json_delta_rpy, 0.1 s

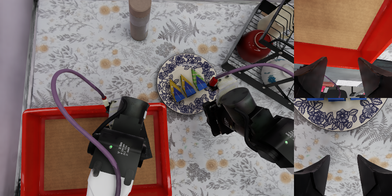R 327 -30 105, 36 17 -92, 46 -89 2, 53. L 217 230 141, -2 1 -100, 27 -96 -1, 58. Camera 294 213 723, 13 -5 -99, 2 -100 5

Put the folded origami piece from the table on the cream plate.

{"right": {"position": {"x": -20.8, "y": -11.3, "z": 1.6}, "rotation": {"roll": 0.0, "pitch": 0.0, "yaw": 0.2}, "grip": 0.63}}
